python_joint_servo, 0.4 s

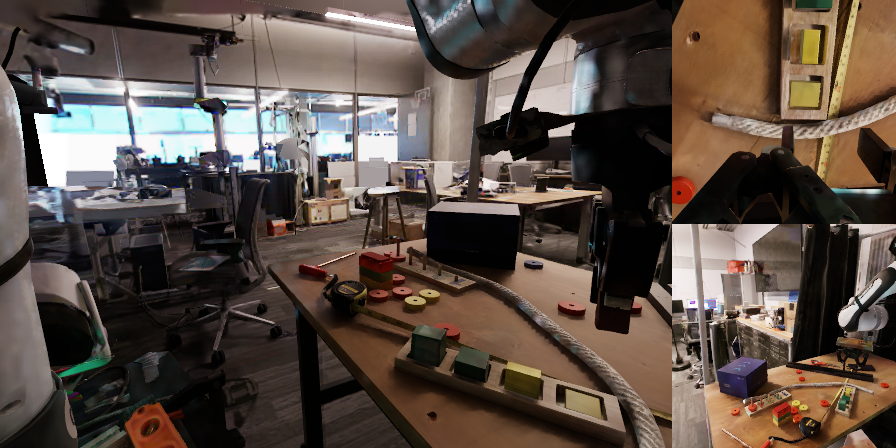R joints 13 1 -43 -135 2 138 41, 444 -250 113, 3 1 -100, 95 30 3, 47. Camera 78 -308 255, 63 75 -20, 77 -64 -3
arm.servo_j([0.228, 0.022, -0.745, -2.358, 0.035, 2.412, 0.710])
arm.gripper.move(0.047)

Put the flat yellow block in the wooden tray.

arm.servo_j([0.248, 0.016, -0.764, -2.342, 0.005, 2.366, 0.751])
